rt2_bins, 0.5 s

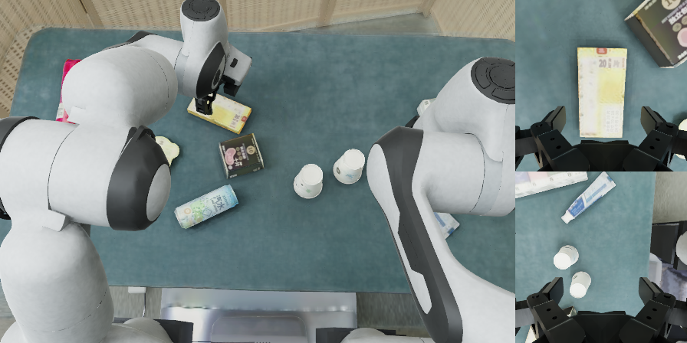R 329 -257 327, 0 1 -100, -100 1 0, 85. L 594 120 88, 0 -1 -100, -93 37 0, 85. Camera 51 -1 1100, 33 1 -94, 5 -100 1

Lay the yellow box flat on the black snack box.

0 128 128 128 128 128 128 0 127 128 126 128 128 128 0
